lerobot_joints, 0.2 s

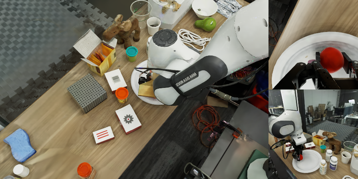R joints -1 19 1 -137 -3 155 61, 505 0 22, 0 0 -100, 87 50 0, 38. Camera 281 404 898, 30 -36 -88, -77 -64 0
{"j1.pos": -1.3, "j2.pos": 18.7, "j3.pos": 0.8, "j4.pos": -136.6, "j5.pos": -3.0, "j6.pos": 154.7, "j7.pos": 61.2, "grip.pos": 46}

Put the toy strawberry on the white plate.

{"j1.pos": -1.3, "j2.pos": 18.3, "j3.pos": 0.8, "j4.pos": -137.0, "j5.pos": -2.8, "j6.pos": 154.7, "j7.pos": 60.9, "grip.pos": 0}
